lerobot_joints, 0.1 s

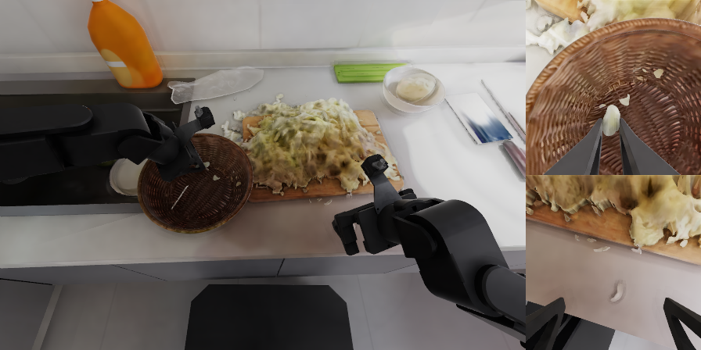R joints -7 40 53 -136 -16 -44 84, 369 -159 62, 41 15 -90, 35 -94 0, 99. L joints 63 -54 -94 111 65 2 -46, 486 165 60, 22 -37 -90, -86 -50 -1, 17. Torso joints 67. Base. Camera 219 25 483, 50 0 -87, 1 -100 0
{"right_j1.pos": -7.1, "right_j2.pos": 40.2, "right_j3.pos": 53.0, "right_j4.pos": -136.0, "right_j5.pos": -16.1, "right_j6.pos": -44.3, "right_j7.pos": 83.5, "right_grip.pos": 99, "left_j1.pos": 63.0, "left_j2.pos": -53.7, "left_j3.pos": -94.2, "left_j4.pos": 110.8, "left_j5.pos": 65.2, "left_j6.pos": 1.9, "left_j7.pos": -46.3, "left_grip.pos": 17, "t1.pos": 67.4, "forward.pos": 0.0, "left.pos": 0.0, "turn_left.pos": 0.0}

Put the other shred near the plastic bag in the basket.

{"right_j1.pos": -7.1, "right_j2.pos": 40.2, "right_j3.pos": 53.0, "right_j4.pos": -136.0, "right_j5.pos": -16.1, "right_j6.pos": -44.3, "right_j7.pos": 83.5, "right_grip.pos": 99, "left_j1.pos": 62.7, "left_j2.pos": -53.8, "left_j3.pos": -94.7, "left_j4.pos": 110.3, "left_j5.pos": 64.8, "left_j6.pos": 0.2, "left_j7.pos": -45.3, "left_grip.pos": 12, "t1.pos": 67.4, "forward.pos": 0.0, "left.pos": 0.0, "turn_left.pos": 0.0}
